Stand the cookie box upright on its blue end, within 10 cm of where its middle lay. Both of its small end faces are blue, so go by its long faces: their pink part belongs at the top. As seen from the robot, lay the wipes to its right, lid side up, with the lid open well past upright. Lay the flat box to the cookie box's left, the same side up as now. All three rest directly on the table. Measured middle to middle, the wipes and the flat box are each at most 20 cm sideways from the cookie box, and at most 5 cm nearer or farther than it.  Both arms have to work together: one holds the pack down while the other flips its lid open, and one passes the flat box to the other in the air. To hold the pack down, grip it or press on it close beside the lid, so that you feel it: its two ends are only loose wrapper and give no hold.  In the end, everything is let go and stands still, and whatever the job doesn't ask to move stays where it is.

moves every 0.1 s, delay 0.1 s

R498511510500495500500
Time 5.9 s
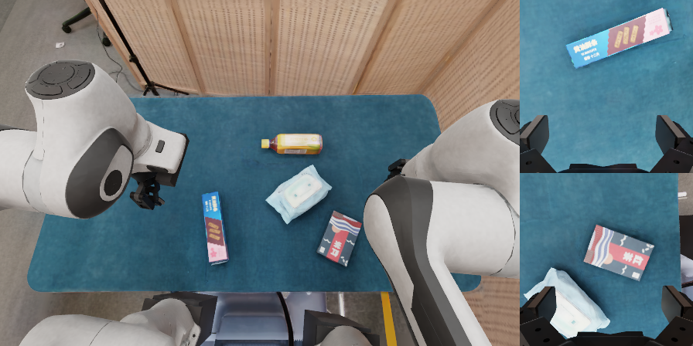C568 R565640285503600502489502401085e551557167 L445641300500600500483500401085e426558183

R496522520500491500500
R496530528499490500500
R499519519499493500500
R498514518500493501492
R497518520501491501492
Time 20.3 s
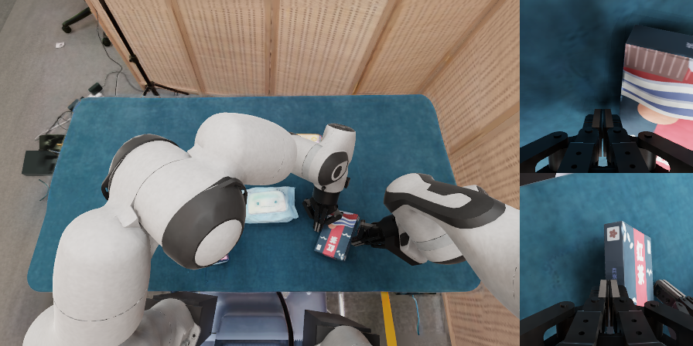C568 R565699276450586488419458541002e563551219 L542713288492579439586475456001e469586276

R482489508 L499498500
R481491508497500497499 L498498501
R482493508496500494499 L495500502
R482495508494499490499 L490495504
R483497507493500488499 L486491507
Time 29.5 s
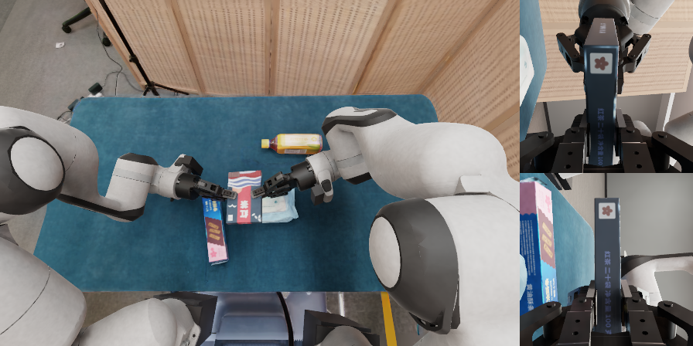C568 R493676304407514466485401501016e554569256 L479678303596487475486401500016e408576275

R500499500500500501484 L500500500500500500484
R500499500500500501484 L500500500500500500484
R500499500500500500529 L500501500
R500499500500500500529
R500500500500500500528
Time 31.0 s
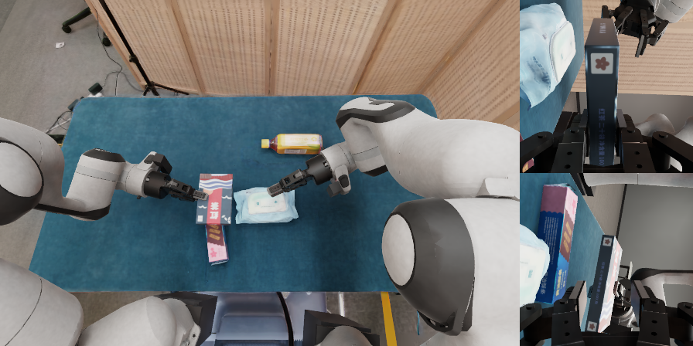C568 R505675306410522463484403481038e557568255 L456681303597507475507400500017e406570268

R505503502510497499500 L476508497500501510490
R505503504512496497500 L462507498500500514490
R503501502506497498500 L476499499500500507490
R503503501506497498495 L481503498500500507490
R504504503510496499495 L476508498500501510490
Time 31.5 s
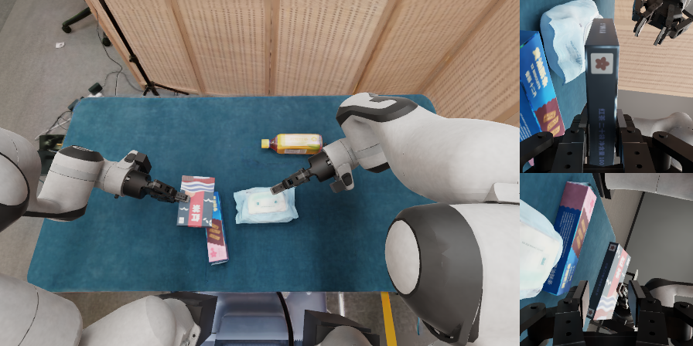C568 R507676307412529462484407466032e557567253 L444684302594522475523403500017e407566262

R506504505512496498500 L462507499500500514490
R503501502507497499500 L477500498500500507490
R503502501507497498495 L482508498500500506490
R504503502510496498495 L478518498500500509490
R505503504512496497500 L467520499500500512490
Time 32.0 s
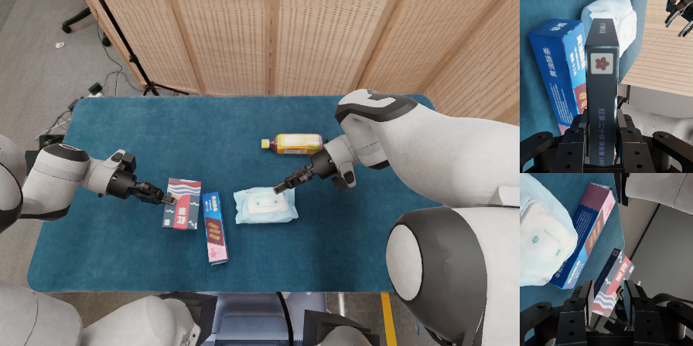C568 R509677309415537462486415450025e557566252 L431688302589538475540408500017e407565260

R504502503511496498496 L480523498500500506490
R505504502511496498500 L494532499
R505504503512496498500 L500540500
R503502501507497499500 L498524502500500501490
R504502502509496498495 L498509503
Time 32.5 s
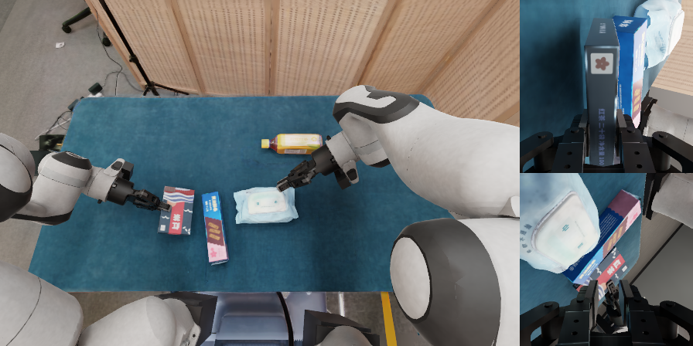C568 R511678311418546465487427433019e556564249 L424702301586545475547412501017e403570266

R506504504515494498495 L500504501
R508505507519494497492 L501507498500500500518
R506504504518494497495 L500507498500500499518
R507507505517495497493 L500501501501500500533
R506507505517494497500 L499500501501500500525
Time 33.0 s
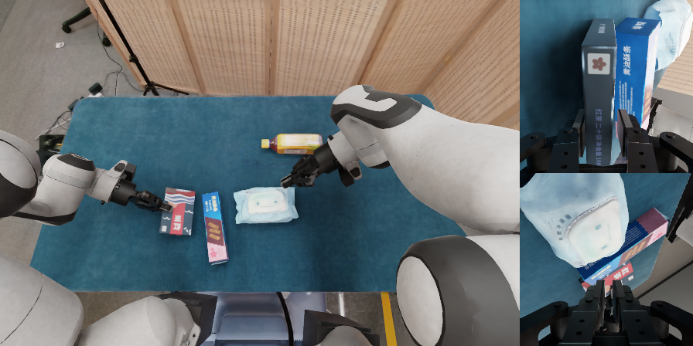C568 R514679314423557471493447415009e556561245 L424707301585546474547412501025e402573268

R505509505518494497494 L496500500500500500516
R504510505518494497500 L492500500500500500506
R501513504518494498495 L485500500
R500515504518494498500 L481500500
R499519504517495497500 L478500499
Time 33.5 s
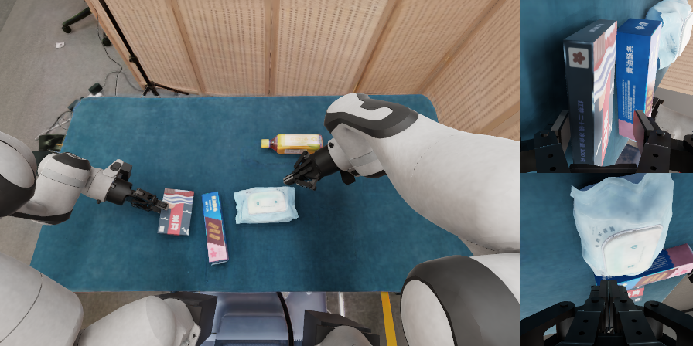C568 R517685317428568484503481402002e555559241 L420706302585546475548412500050e401573268

R497521504517495497500 L478500499
R498513502510497499499 L486485500502499505495
R499505501503500500499 L494471500503498510495
R501499502 L500464498503497512500
L510470496504497513494
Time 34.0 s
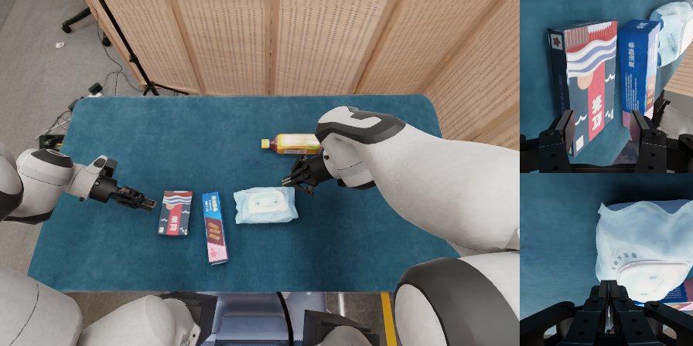C568 R516691318431572493509499400002e554559242 L412701302582552477553415499045e402569264

L516479496504496514494
L516486497503497510500
L522491497503497508494
L526500497502497509494
L536500496503498511500
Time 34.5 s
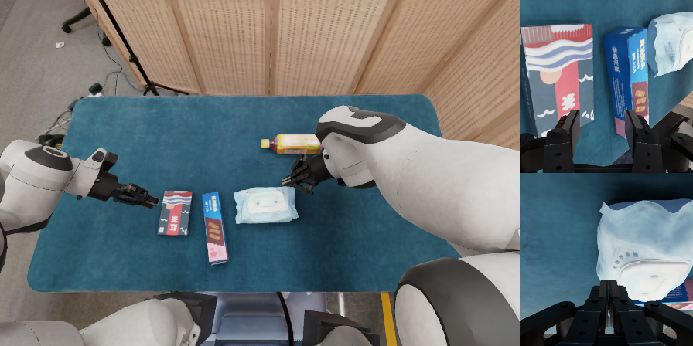C568 R516691319431572494509499400002e554559242 L420690301571569485570429498035e418555244

L538495496504497511495
L532497496504496510495
L531499495503497510500
L534499496503497510494
L534499496503497510494
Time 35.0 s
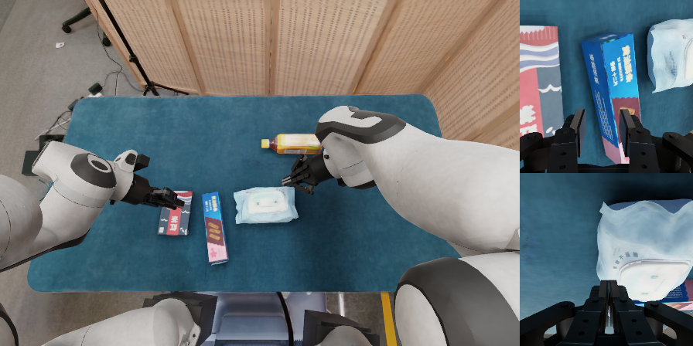C568 R516691319431572494509499400002e554559242 L438688300557582492582443498027e430550228

L533500494503497510500
L533500494503497510500
L533500495503497510500
L532502494503497509500
L532502495503497509491
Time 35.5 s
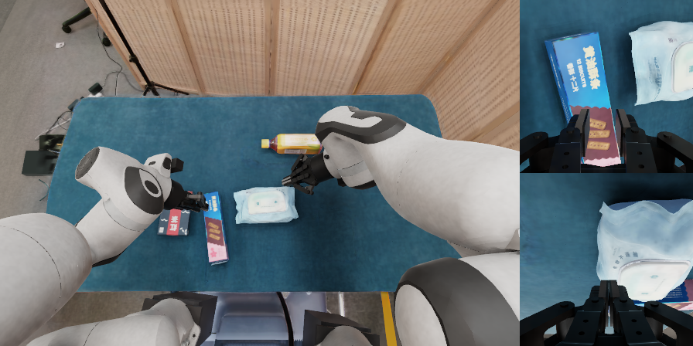C568 R516691319431572494509499400002e554559242 L456688298542591499591458500022e438550214

L532502494503497510491
L532501494503497510494
L533501494504497510500
L531502494503497510500
L531502494503497510500
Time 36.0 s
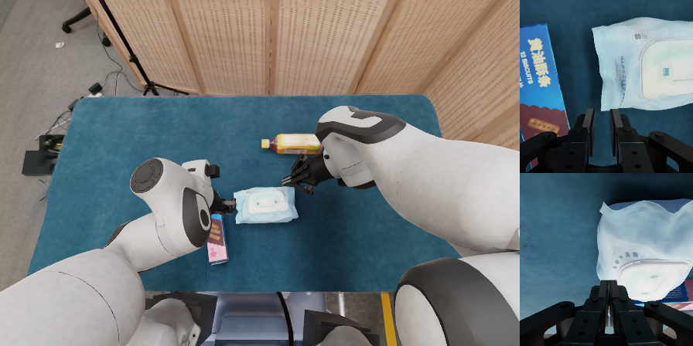C568 R516691319431572494509499400002e554559242 L474688295526596505597474503013e442551208

L532502496503497509491
L531502496503497509491
L529502496502498509494e518504498
L517501499502498506500e515504496
L512501500501498505500
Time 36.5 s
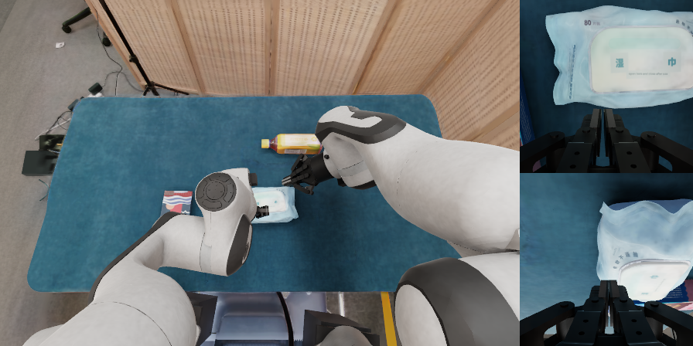C568 R516691319431572494509500400002e554559242 L489689292511599510599488506004e448552207

L511501499502499505500
L516500498502499505490
L512500498501499504496
L506501500501499504496
L506500501501499503500
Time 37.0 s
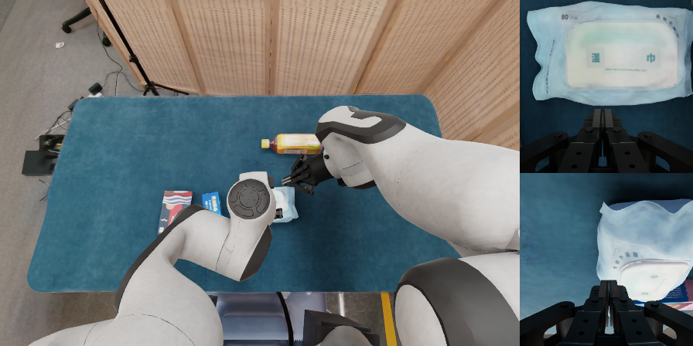C568 R516691319431572494509500400002e554559242 L497689291503599513600496508001e453553205

L507500499
L505500499500499502500
L505500500501499503499
L505500501501500503499
L503500501
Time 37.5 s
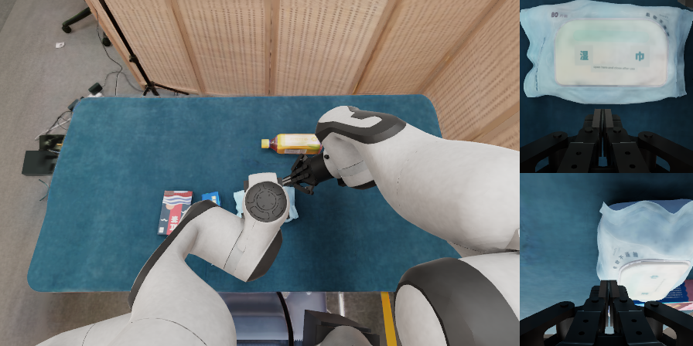C568 R516691319431572494509500400002e554559242 L501689290499599514600500509001e455554205

L499501501
L498501501
hold
hold
R496508501 L497512502
R491516503500501500499 L495524505500501500499
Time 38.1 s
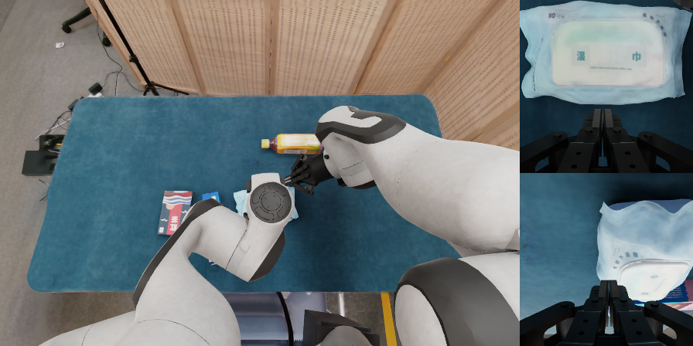C568 R516691319431572494508500400002e554559242 L501689291498599514600501509001e456554207

R492520503 L497526504
R497518503 L500519503
R502510502 L501512501
R502510502 L501510501
R501509502 L500506503
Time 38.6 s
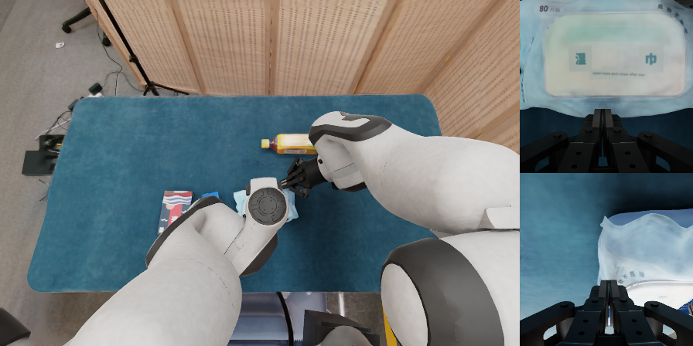C568 R513698319430572494508499400002e553562246 L500699292498599514600501508001e458554219

R501510501 L500503504
R501508499 L500500505
R501508498 L500500507
R501507498 L500499507
R501507498 L500498508
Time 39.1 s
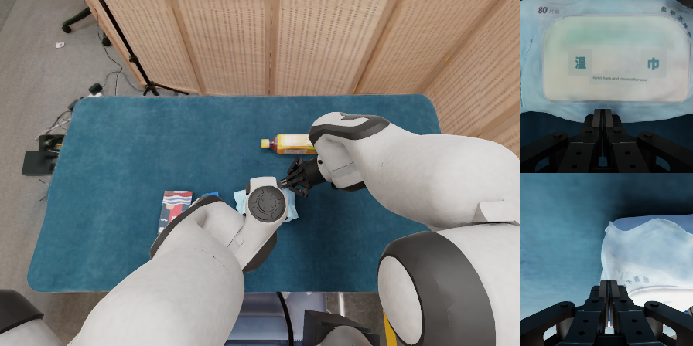C568 R514699320430572495507500400002e553563248 L500701293498599513600501508001e459554222

R500506498 L501496507
R500506498 L501495507
R500505498 L500495505
R500505498 L499495502
R500505498 L499492503
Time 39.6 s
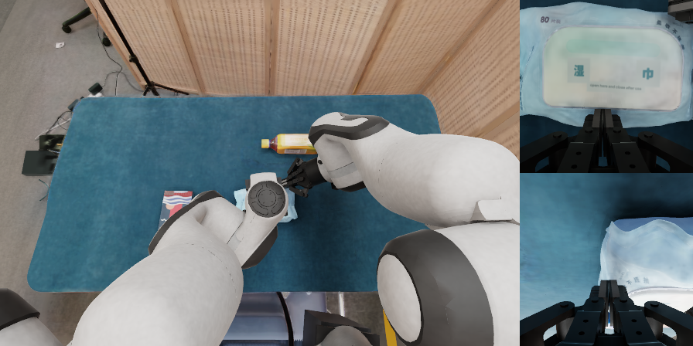C568 R514700320430572495507500400002e553563248 L500699295499599514600500508001e459554222

R500505498 L499490504
R500505498 L499489505
R500505498 L499488506e501500486
R500504498 L500492500e503501484
R500504498 L501497493
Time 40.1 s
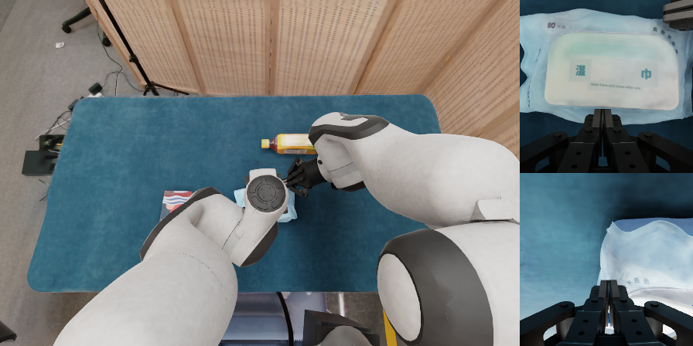C568 R514700320430572495507500400002e553563249 L500695296499599513600500508001e457553219

R500504498 L500506493
R500504498 L498511499
R500504498 L499506508
R500504498 L500499510
R500504498 L500490510
